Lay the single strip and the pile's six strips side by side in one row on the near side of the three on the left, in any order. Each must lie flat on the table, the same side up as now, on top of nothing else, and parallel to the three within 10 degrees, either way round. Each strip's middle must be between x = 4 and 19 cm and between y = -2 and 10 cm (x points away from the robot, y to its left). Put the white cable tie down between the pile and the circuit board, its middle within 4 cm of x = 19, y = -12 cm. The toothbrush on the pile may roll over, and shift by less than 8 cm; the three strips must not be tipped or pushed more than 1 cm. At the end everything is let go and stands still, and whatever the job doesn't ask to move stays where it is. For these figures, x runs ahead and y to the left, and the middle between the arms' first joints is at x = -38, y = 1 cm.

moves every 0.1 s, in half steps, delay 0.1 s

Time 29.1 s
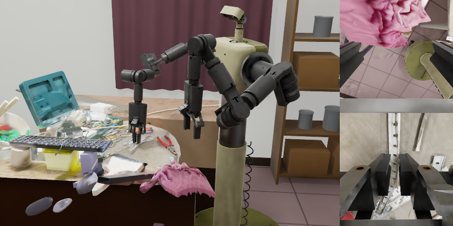C521 R455710699494599489403497525009e477632776 L520646574499600500464499593079e559613555

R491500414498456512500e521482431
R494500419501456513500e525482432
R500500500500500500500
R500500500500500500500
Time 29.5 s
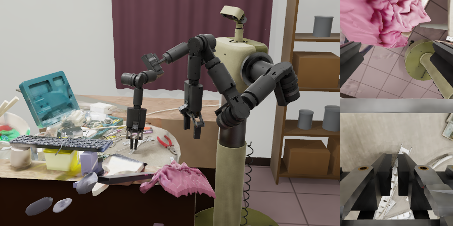C521 R453709684490598485401489498007e481629762 L520646574499600500464499593079e559613555

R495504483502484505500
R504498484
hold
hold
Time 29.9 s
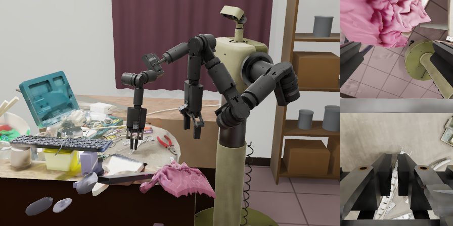C521 R453709682489598485401488494007e481629762 L520646574499600500464499593079e559613555

hold
R500500511503508497515
R501500522505516493516
R501500522505516493512
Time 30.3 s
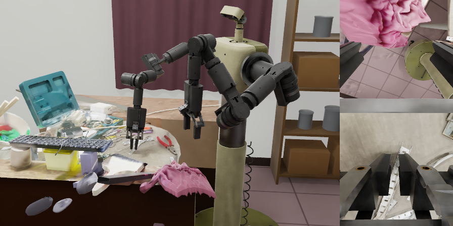C521 R453710684490599487401490498014e481629762 L520646574499600500464499593079e559613555

R502500518506512496500
R502498518506512496500
R501498515504512495500
R500500513504510495500
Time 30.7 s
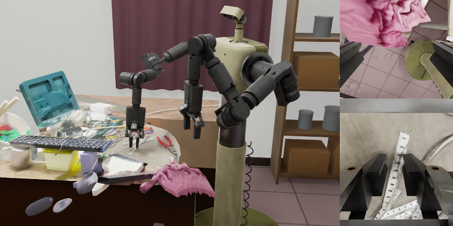C521 R453710688493599492401493508020e481628761 L520646574499600500464499593079e559613555

R500500513503508497500
R502500511503508497500
R502500511501508496500
R501500509501506498500
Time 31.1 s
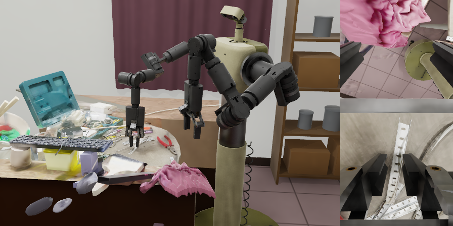C521 R453710691495600495401496514020e481627761 L520646574499600500464499593079e559613555

R499500508503506499500
R500500506503506497500
R500500506501506496500
R500500506
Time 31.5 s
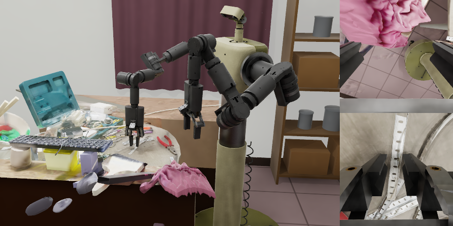C521 R453710693497600497402498519020e481627761 L520646574499600500464499593079e559613555

R500500506503504499500
R502500505
R502500505501504498500
R500500504
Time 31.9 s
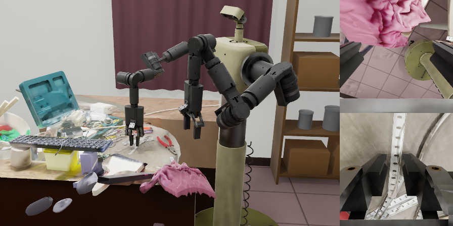C521 R453710694498600498402498522020e481626760 L520646574499600500464499593079e559613555

R499500504503504499500
R500500504
R500498504501504498500
R500500504
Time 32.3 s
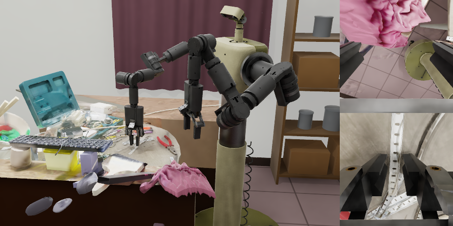C521 R453710695499600499403499524020e481626760 L520646574499600500464499593079e559613555

R500500504501504498500
R500500504
R500500504503504499500
R500500504
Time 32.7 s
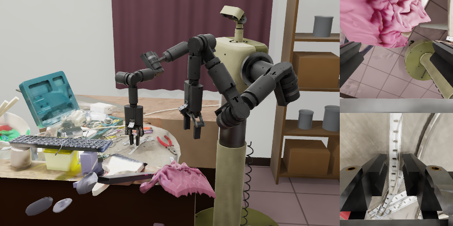C521 R453710696500600500404500527020e481626760 L520646574499600500464499593079e559613555

hold
hold
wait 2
R501506498
R501512498
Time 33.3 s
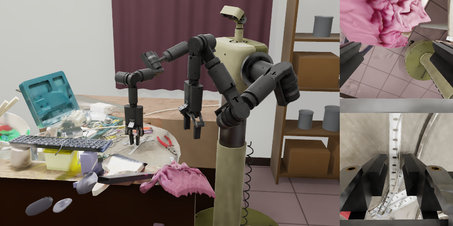C521 R453710696500600500404500528020e481626760 L520646574499600500464499593079e559613555

R500514500
R501512498
R501510498
R500510500
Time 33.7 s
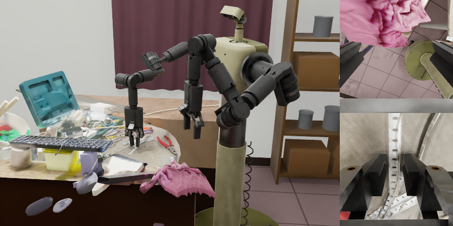C521 R453712696500600500404500529020e482626759 L520646574499600500464499593079e559613555

R500510500
R500506500
R502506501
R502508501
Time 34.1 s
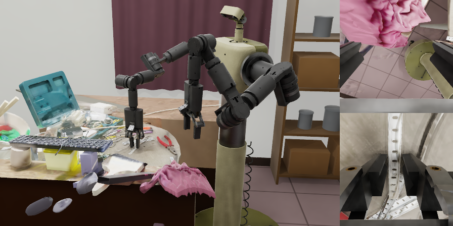C521 R453714696501600500404500529020e482627759 L520646574499600500464499593079e559613555

R500506500
R500504500
R500506500
R500506500
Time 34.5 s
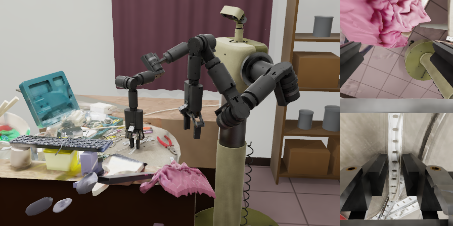C521 R453715696500600500404500529020e482627759 L520646574499600500464499593079e559613555

R500504500
R500504500
R500500500
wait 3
R500502500500500500488
R500504500500500500489
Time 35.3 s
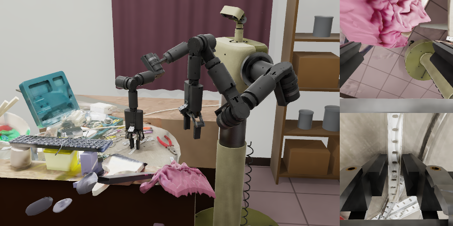C521 R453715696500600500404500529019e482628759 L520646574499600500464499593079e559613555

R500494500500500500491
R501484503
R502464501
R500454500
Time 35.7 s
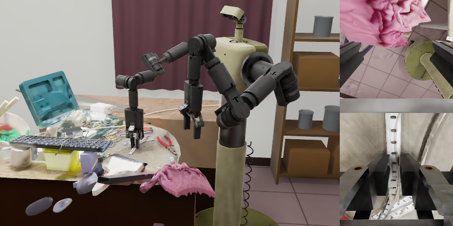C521 R454713696500600501404500528013e482627759 L520646574499600500464499593079e559613555

R497472501500500500505
R498492499
hold
hold
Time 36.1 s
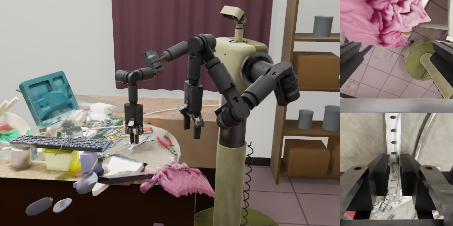C521 R453708696500600501404500528013e481625759 L520646574499600500464499593079e559613555

hold
R500502496499496502500e501500498
R499504478498484506500e506502489
R499508457497470509500e515502478
R502510437494458515500e520502469
R505508423493450519500e523504466
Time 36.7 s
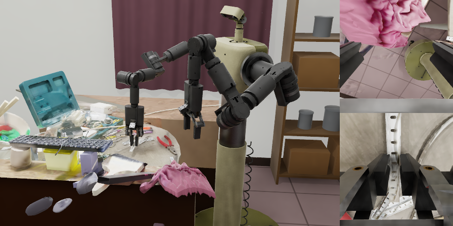C521 R453709690495600498401495512013e483625756 L520646574499600500464499593079e559613555

R508504414494444521500e529504462
R511500406496440522500e532500459
R513498407496442522500e532500460
R517494413496448522500e528502470
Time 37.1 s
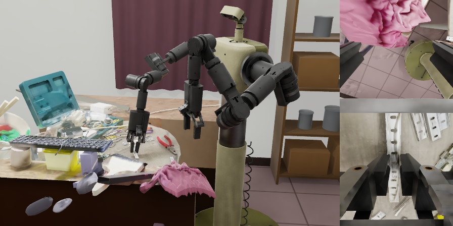C521 R454709671482598489407479470013e489625749 L520646574499600500464499593079e559613555

R517492425497454520500e524502475
R514492443496466516500e517502483
R511494466498480510500e510500489
R505498487500492504500e507500494
